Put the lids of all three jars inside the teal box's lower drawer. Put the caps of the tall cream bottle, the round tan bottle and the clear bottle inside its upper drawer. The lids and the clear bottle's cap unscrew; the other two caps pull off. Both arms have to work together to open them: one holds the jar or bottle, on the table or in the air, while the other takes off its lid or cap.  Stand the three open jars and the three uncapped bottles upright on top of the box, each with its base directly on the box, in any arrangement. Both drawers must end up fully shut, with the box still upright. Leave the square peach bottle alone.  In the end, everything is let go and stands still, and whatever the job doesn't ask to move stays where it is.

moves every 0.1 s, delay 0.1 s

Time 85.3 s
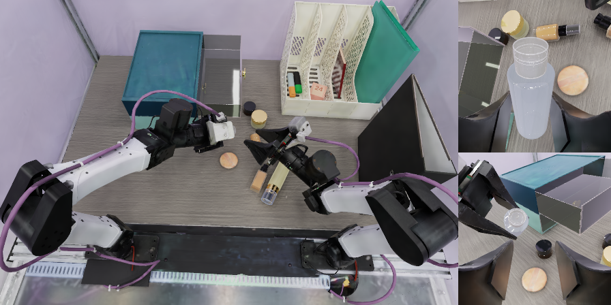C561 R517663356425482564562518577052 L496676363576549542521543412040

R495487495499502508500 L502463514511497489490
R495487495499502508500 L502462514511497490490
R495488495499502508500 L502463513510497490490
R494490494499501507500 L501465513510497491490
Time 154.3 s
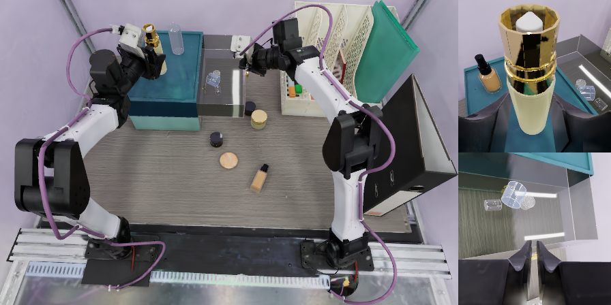C561 R510660418421547539511448585007 L450641414541496591591508459041

R541512486502486505500 L500497499503500499490
R538514485502488505500 L501502498
R526516485502490505500 L501505497
R517514486502492505500 L501508497
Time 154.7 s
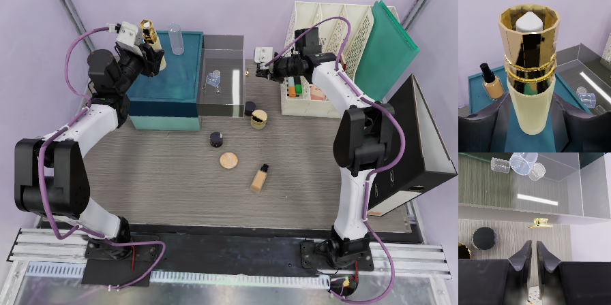C561 R524669418418546533505448585007 L450638414541491591591509460041

R509512487501494505500 L501509496
R502510487500495504500 L502511496498500499490
R500508487498496504500 L502512495
R499508487497496504500 L502512495
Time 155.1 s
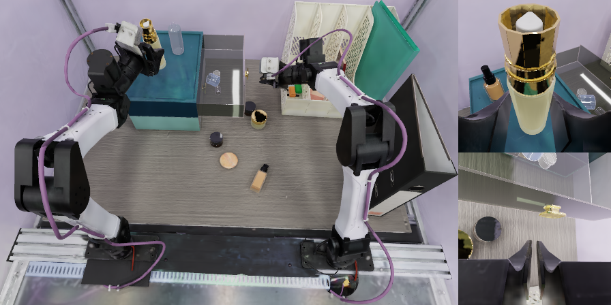C561 R527675417416544532503446584007 L450637414541490591591509460041

R499509486496497503500 L502514494
R500509485495497503500 L502515494497500500490
R497508485494497503500 L502516494497500500490
R495506486494498503500 L502516494497500500490
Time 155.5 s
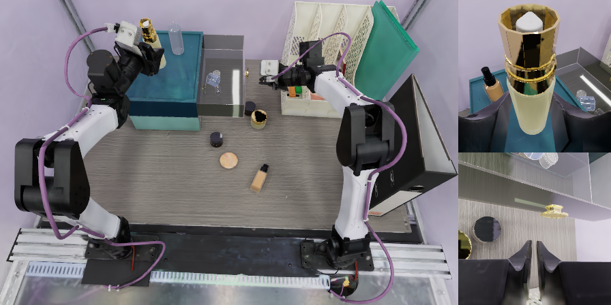C561 R527677418416543532503444583007 L450637414541489591591509460041

R492506486494498503500 L502515494497500500490
R491507486494498503500 L502513495497500500490
R490508485493498502500 L502506496
R493509484492498502500 L502499498
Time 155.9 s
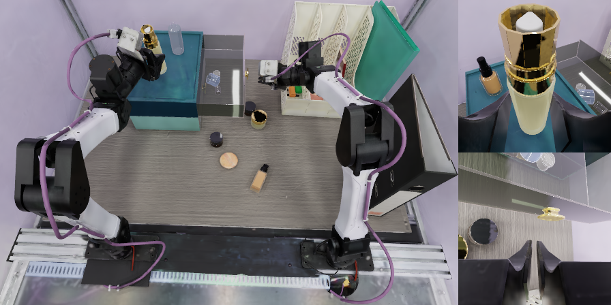C561 R525676418415542532503442582007 L450641413541492591591507459041

R497510485491499502500 L501496498
R500510486491500502500 L500496499
R501510487491500502500 L500496498
R501510487491500501500 L500496498
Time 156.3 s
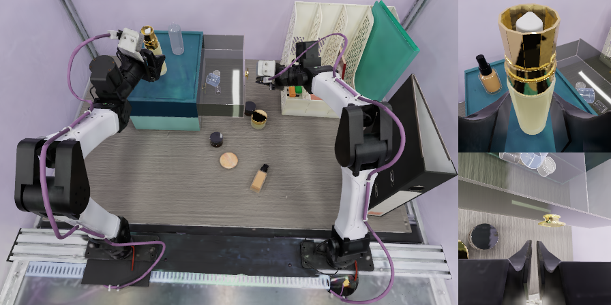C561 R524676418415542532502442582007 L450642413541492591591507459041

R501508487492499501500 L500496499
R501504490494499501500 L500498499
R500501492496499501500
R500499494 L500502501
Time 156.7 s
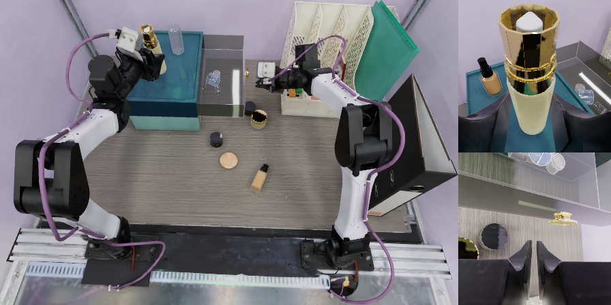C561 R524679416415543530503447585007 L450640412541491591591508460041

R500496497 L500502501
R500495499 L500502501
R500494500 L500502501
R500493501
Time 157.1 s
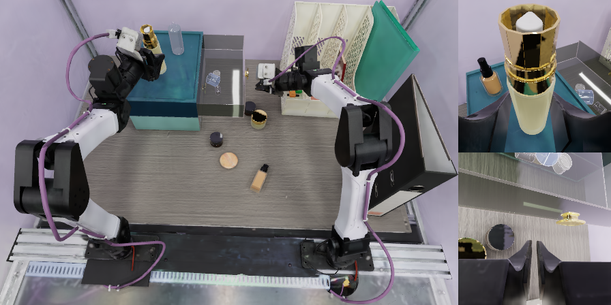C561 R523680414414543528503450587007 L450640412541491591591508460041

R500494501
R500494501
R500494501
R500495501
R500497501
hold
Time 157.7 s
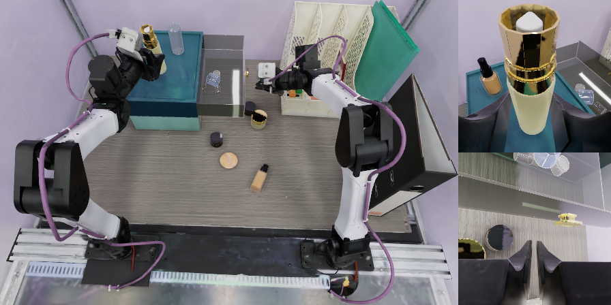C561 R523678414414543528503449586007 L450640412541491591591508460041

hold
R490501501
R479501500
R468500501
R460501501
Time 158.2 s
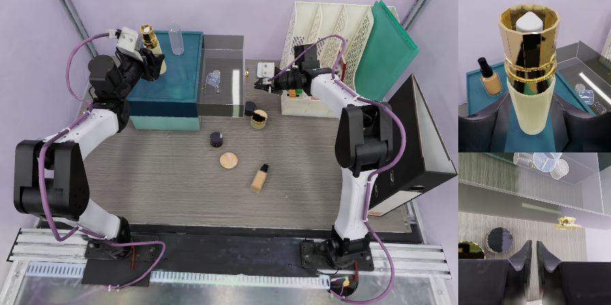C561 R521678413414542527502449586007 L450640412541491591591508460041

R456502504
R455503509500504499500
R466504513500505499500
R463509513500505499500
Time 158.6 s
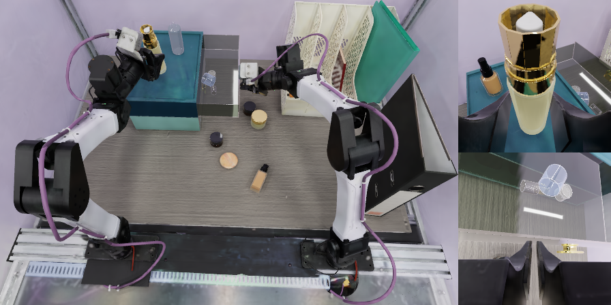C561 R508675411413542525500449586007 L450640412541491591591508460041

R461515512499505499500
R467516513499505498500
R462516512499504498500
R459515510499504498500
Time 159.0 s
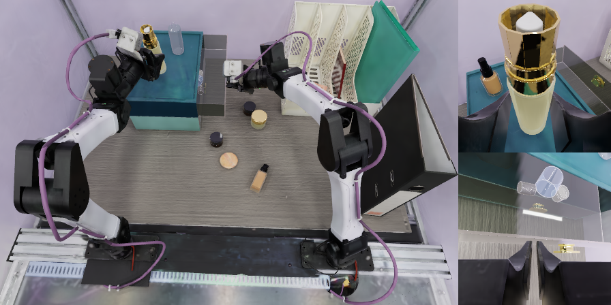C561 R497674412413541526501449586007 L450640412541491591591508460041

R466515511499504498500
R463516508499504498500
R462516507499503498500
R465516508499504498500
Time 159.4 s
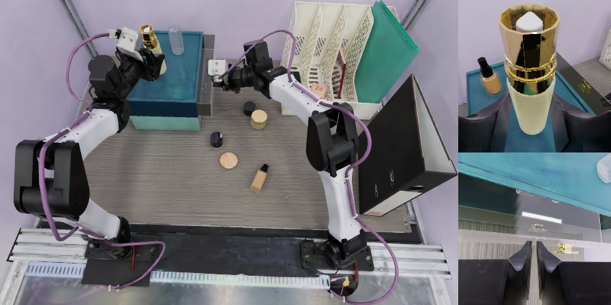C561 R486674412412541525501448586007 L450641412541491591591508460041

R467516507499503498500
R474517507498504498500
R478517508498504498500
R484518508498504498500
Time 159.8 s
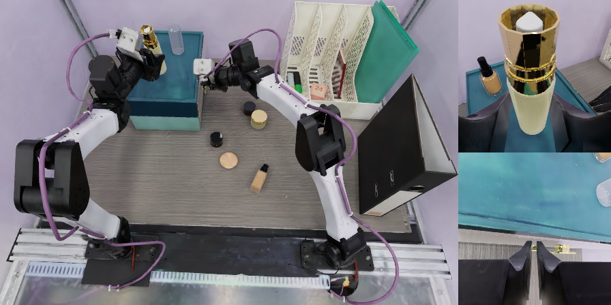C561 R477673412412540525500447585007 L450641412541492591591508460041

R487518508499503498500
R488519506499503498500
R488518505
R491517505500501499500
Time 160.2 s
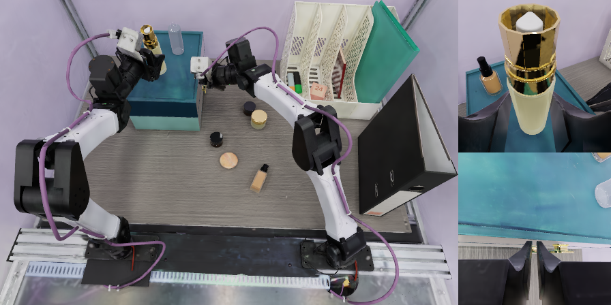C561 R476673414413541526502448586007 L450641412541492591591508460041

R494515506501501500500
R506513506501500502500
R518512506501499504500
R529513508499499508540
